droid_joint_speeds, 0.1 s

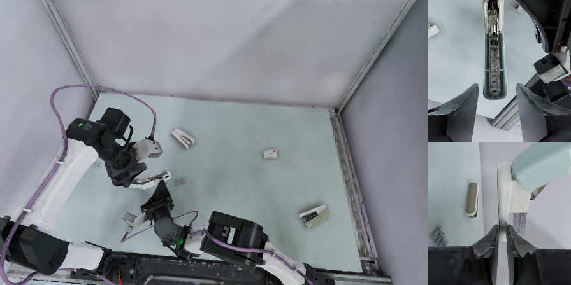R joints 76 135 65 67 45 -88, 264 162 107, 86 52 -1, 1 0 100, 9. L joints -13 83 84 -83 10 46, 236 248 211, 10 -22 -97, -86 -51 3, 43. Camera -84 -28 938, 54 2 -84, 7 -100 2

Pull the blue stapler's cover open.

[0.00, 0.00, 0.00, 0.00, 0.00, 0.00, 1.00, 0.13, -0.11, 0.18, -0.24, 0.02, -0.03, 0.42]
